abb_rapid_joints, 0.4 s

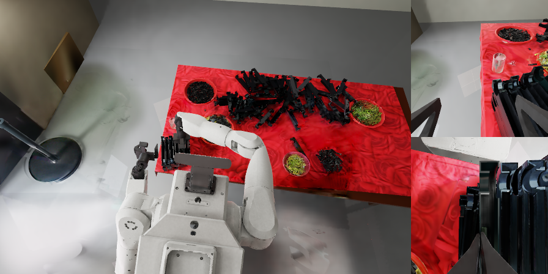R joints -69 -5 97 67 -1 39 88, 483 157 135, -39 -8 -92, -20 98 0, 2. L joints -32 9 15 -127 13 27 7, 440 346 207, 94 1 -34, 0 -100 -1, 89. Camera -115 -24 1482, 45 3 -89, 11 -99 2
T_ROB_R: MoveAbsJ [-69.2,-4.9,96.7,67.1,-1.0,38.5,88.1], vmax, fine, tool0;
T_ROB_R: g_MoveTo 1.8;
T_ROB_L: MoveAbsJ [-31.8,9.2,15.2,-126.9,12.6,27.0,6.8], vmax, fine, tool0;
T_ROB_L: g_MoveTo 89.1;

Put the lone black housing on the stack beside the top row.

T_ROB_R: MoveAbsJ [-68.5,-4.0,97.1,65.6,-0.3,39.1,87.7], vmax, fine, tool0;
T_ROB_R: g_MoveTo 0.4;
T_ROB_L: MoveAbsJ [-31.7,9.5,15.6,-126.7,12.9,27.3,7.1], vmax, fine, tool0;
